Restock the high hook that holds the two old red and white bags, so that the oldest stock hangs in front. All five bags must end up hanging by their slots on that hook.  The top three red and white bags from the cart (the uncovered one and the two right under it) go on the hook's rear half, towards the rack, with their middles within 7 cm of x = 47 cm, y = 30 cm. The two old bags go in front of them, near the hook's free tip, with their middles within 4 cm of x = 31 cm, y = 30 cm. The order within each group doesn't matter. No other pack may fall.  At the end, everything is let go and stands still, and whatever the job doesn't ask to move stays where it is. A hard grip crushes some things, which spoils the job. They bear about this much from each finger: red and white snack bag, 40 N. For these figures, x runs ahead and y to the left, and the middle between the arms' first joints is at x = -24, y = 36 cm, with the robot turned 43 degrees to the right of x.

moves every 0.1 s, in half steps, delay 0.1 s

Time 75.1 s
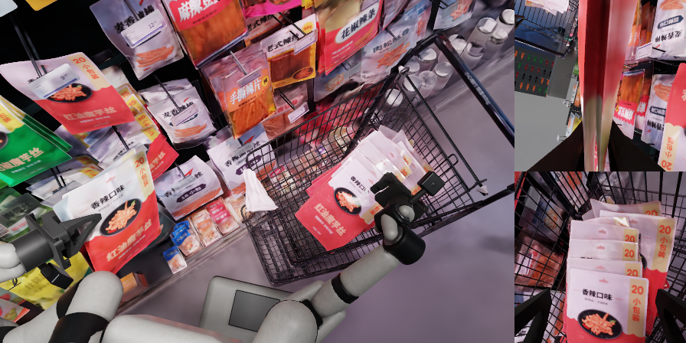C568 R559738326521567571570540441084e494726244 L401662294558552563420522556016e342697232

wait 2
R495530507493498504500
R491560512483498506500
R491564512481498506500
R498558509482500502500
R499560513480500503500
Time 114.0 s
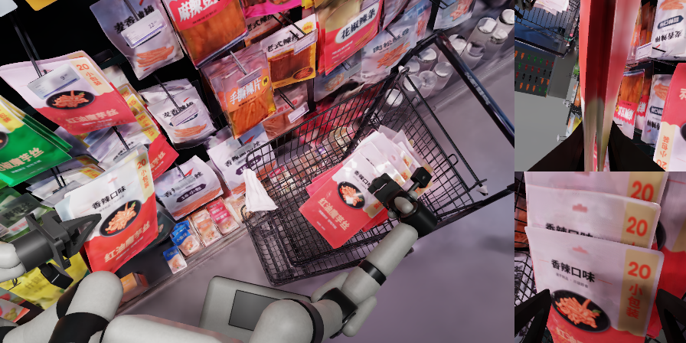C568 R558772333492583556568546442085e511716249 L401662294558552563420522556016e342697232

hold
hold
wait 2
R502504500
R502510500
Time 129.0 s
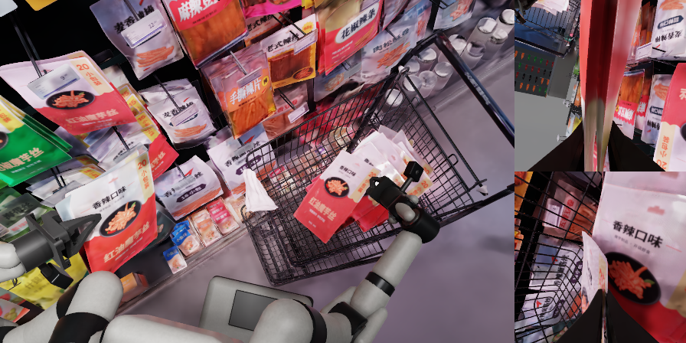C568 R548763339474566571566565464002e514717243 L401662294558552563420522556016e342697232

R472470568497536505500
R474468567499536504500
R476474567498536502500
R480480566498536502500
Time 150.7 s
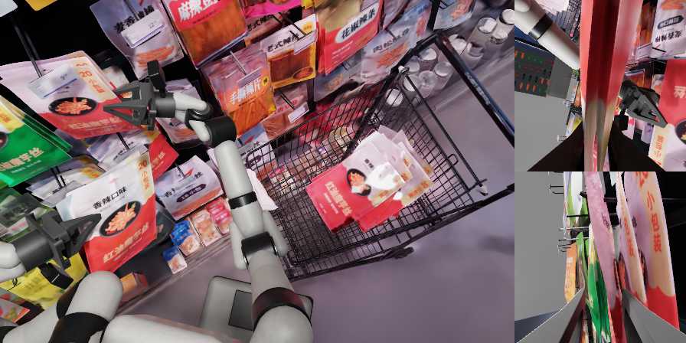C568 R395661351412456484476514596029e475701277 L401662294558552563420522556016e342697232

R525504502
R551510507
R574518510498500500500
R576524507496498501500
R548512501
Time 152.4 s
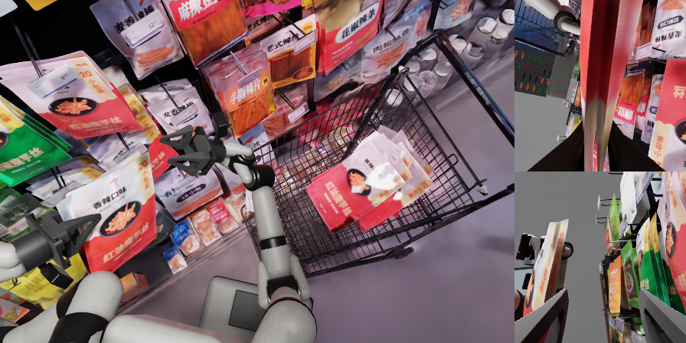C568 R423681332430432477458512590057e485721257 L401662294558552563420522556016e342697232

R498536437496486519509e509520459
R493540442491482514506e515514466
R491530451490480510505
R490518457492480510500
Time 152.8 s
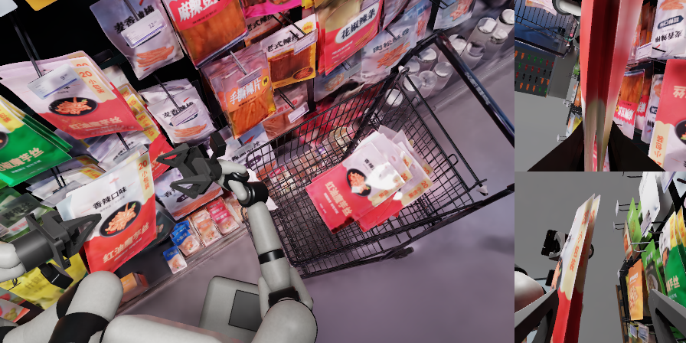C568 R422687320441425472448509585074e486724250 L401662294558552563420522556016e342697232

R493512469494484508500
R494510475495486505500
R495508477495486505500e517494502
R492508475495486505500e517494502
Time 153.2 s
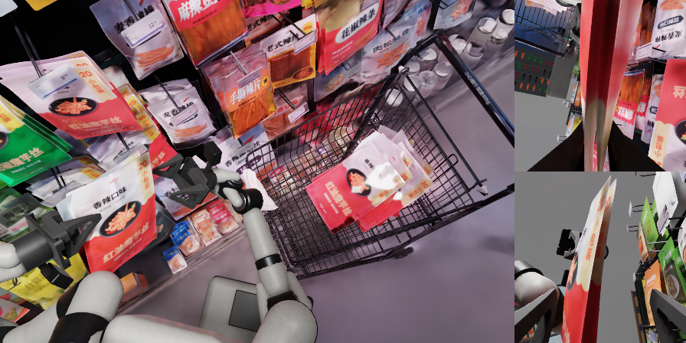C568 R421688315446422468440509580075e486725248 L401662294558552563420522556016e342697232

R496512482497490503500
R502502489499494504500
R497502486497492503500
R494502485497490505500e511494504
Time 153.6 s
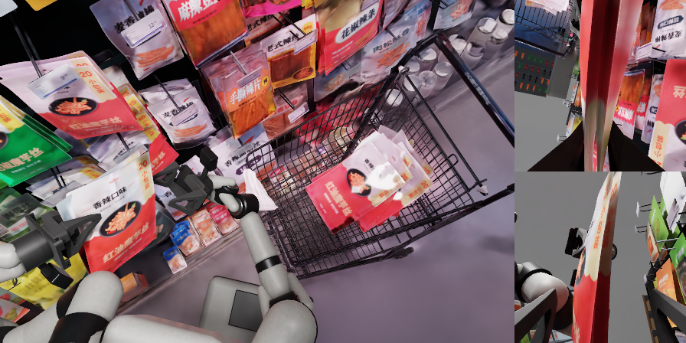C568 R419690311451419467434509575075e488725248 L401662294558552563420522556016e342697232

R496504484497490505500e513492505
R500504490
R503500497
hold
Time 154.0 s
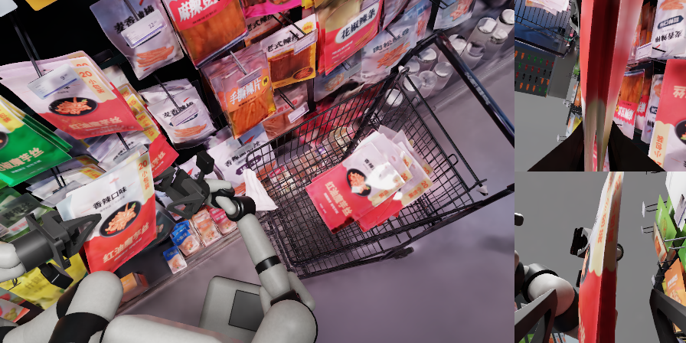C568 R418690309455417467431509572075e489724248 L401662294558552563420522556016e342697232

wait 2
R491482488502494500494
R479466478503490497494
R473454473503486495488
R472452476503486495490
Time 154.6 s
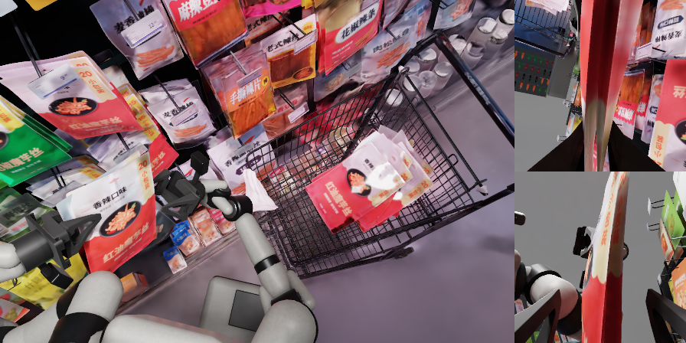C568 R416688306455418464429508570069e489724249 L401662294558552563420522556016e342697232

R472454478503488495488
R472454476502488498491
R484470485502492498495
R493486495e504492509
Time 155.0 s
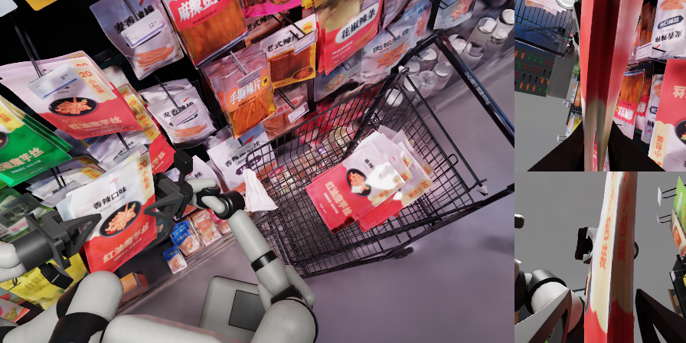C568 R411680301456420459423509564051e489722251 L401662294558552563420522556016e342697232

R498496502
hold
R498498498
R498498498
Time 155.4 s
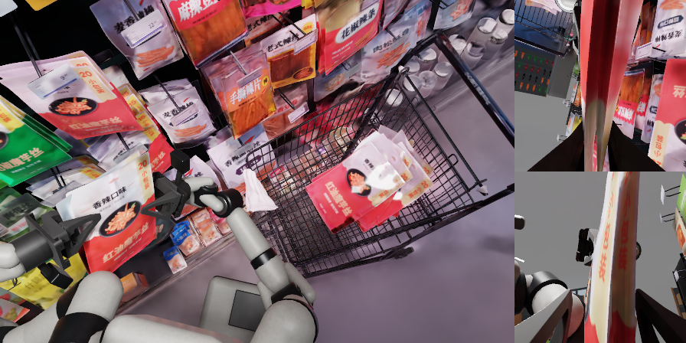C568 R411678301456421457422509562050e490721252 L401662294558552563420522556016e342697232

hold
hold
R498498498500500500493
R498500498500500500493
R500498498500498502486
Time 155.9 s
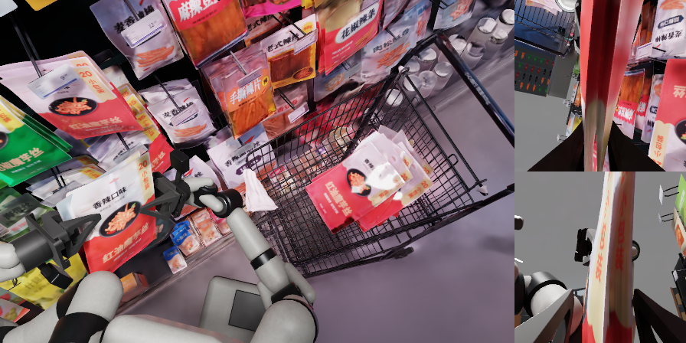C568 R410678301456421458422510562045e490721252 L401662293558552563420522556016e342697232

R502498500500500502486
R502500500500500500486
R502498500500500500486
R500498502500500500486
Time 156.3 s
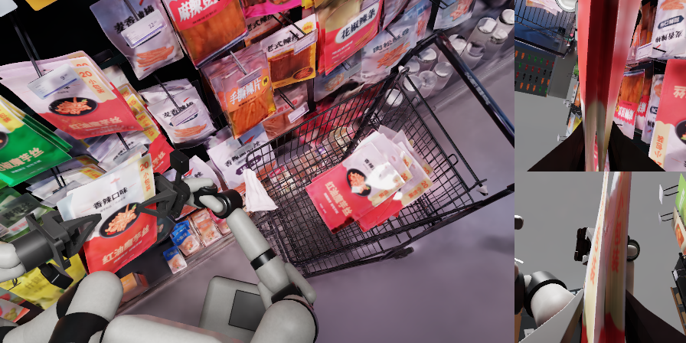C568 R410678301456421458422510562028e490721252 L401662293558552563420522556016e342697232

R500498502500500500486
R500498502500500500488
R500498502500500500493
R500498502500500500493
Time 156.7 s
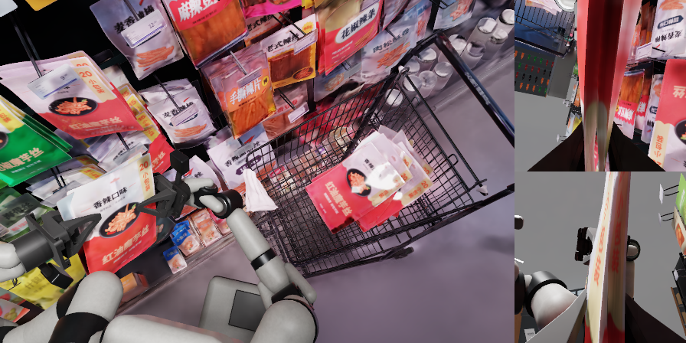C568 R410678301456421458422510562024e490721252 L401662294558552563420522556016e342697232

R500498502500500502493
hold
hold
hold
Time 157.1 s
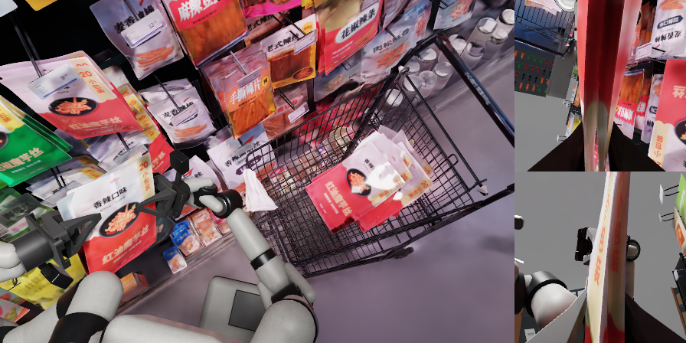C568 R410678301456421458422510562024e490721252 L401662294558552563420522556016e342697232

hold
L500500500500500500540
L500500500500500500540
L500500500500500500532
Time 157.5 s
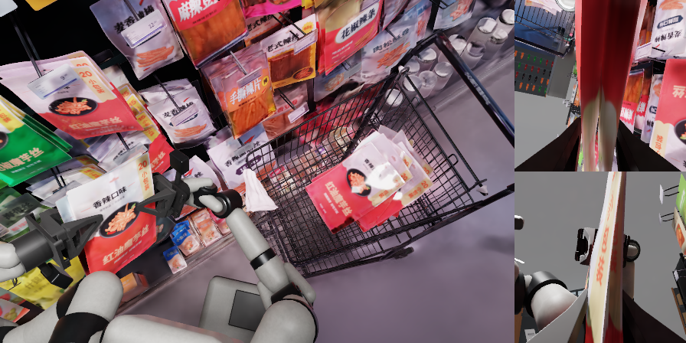C568 R410678301456421458422510562023e490721252 L401662294558552563420522556038e342697232

L500500500500500500512
hold
hold
hold
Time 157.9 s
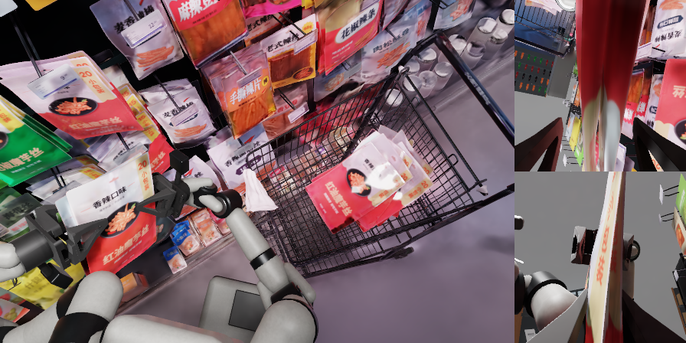C568 R410678301456421458422510562023e490721252 L401662294558552563420522556060e342697232

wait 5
R517516519500506500490
R533532538500512500490
R545542553500518498490
R547544551499518496490
R529530530501510496490
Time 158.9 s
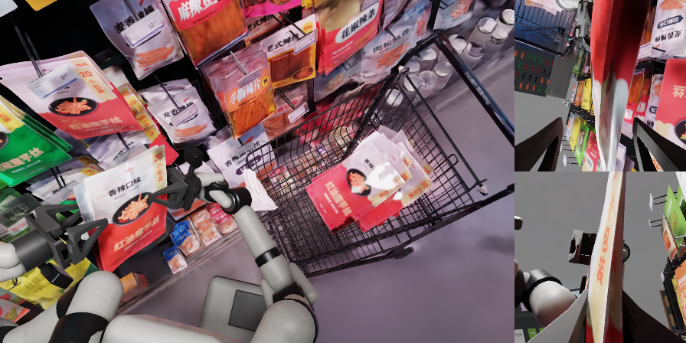C568 R416683308453420462428510568022e491721252 L401662294558552563420522556060e342697232

R533514536506518490490
R541502546511526485490
R538500541508522488490
R528498533507520486490 L492494528505488503500
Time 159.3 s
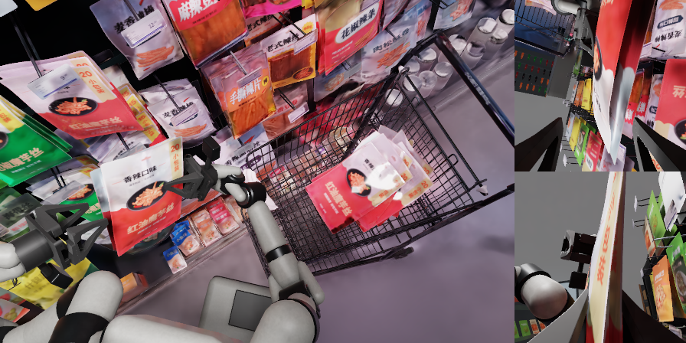C568 R423685316444425465438511578022e494720253 L401662294558552563420522556060e342697233

R521494528507520484490e538482506 L482488557512478506500
R528494533509522484490e541478509 L479490560512476508500
R538490539509522484490 L481490560512476509500
R538488539509524484490 L478488567512474508500
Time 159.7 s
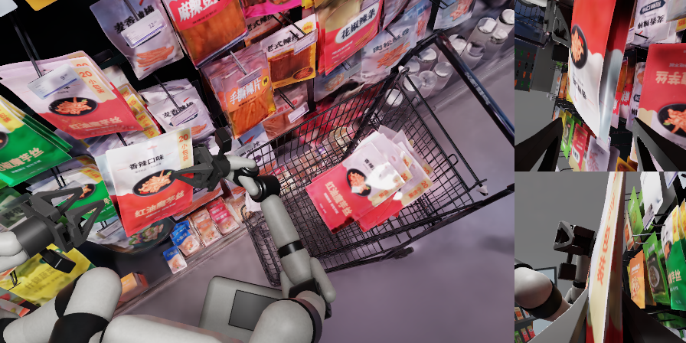C568 R427684322433432470450512585022e500717254 L398660303548549573413517546060e342696237

R535488537509522484490 L480490558512478508500
R538486541508522482490 L480486558512476508500
R538484542508524480490 L476486565512472508500e494486518
R540484542506522482490 L480488558512476508500e492484510
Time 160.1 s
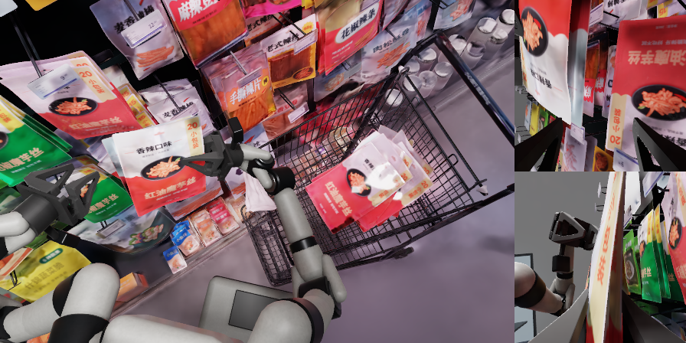C568 R432682328424440476462513591022e504715255 L395658314535545582407511534060e342696242

R545482543506520480490 L486492555510480508500
R548482547503520479490 L481492562510476510500
R550478548501520479490 L484490557510478508500
R550474548501520479490 L487488552514480507500
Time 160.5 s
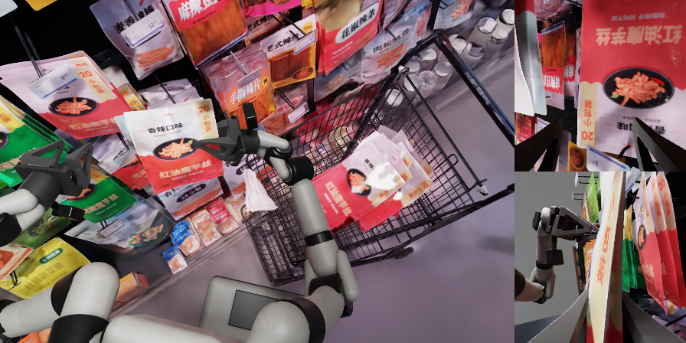C568 R441678338413452488479514597022e511709257 L389655328515539591401504515060e340693246

R550476548501520477490 L486490555516478507500
R552474548503522479490 L488492548513480505500e481466482
R536484531503514487490 L487500552516476507500
R515496511501504496490 L485506561520472506500
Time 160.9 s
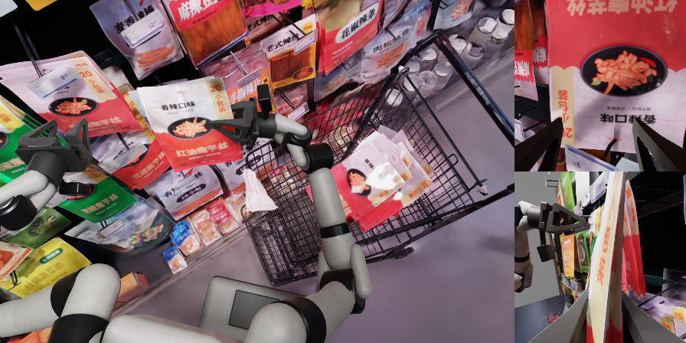C568 R449674346407463499493515599022e516704259 L386651339499527596400501499060e338688246

R505504503 L486510563522472507500
R504502501 L487514560520474508500
R504500501 L484510555518476508500
R504500501 L479508552519476510500
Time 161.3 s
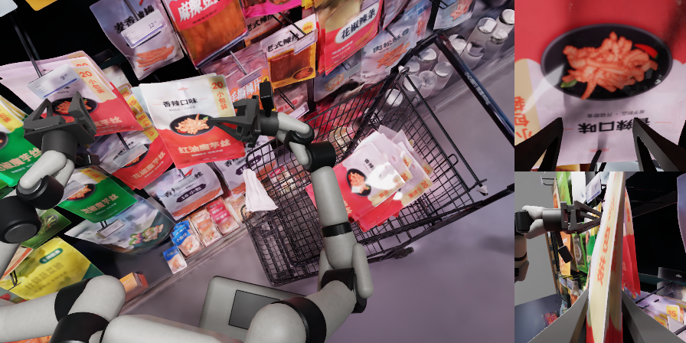C568 R450674347407464500495515599022e516703259 L382649351479510597402501479060e335680245

R504500501 L474502549519474510500
R504500501 L470504550518474508500
R504500501 L467502553518476508500
L467502553518476508500
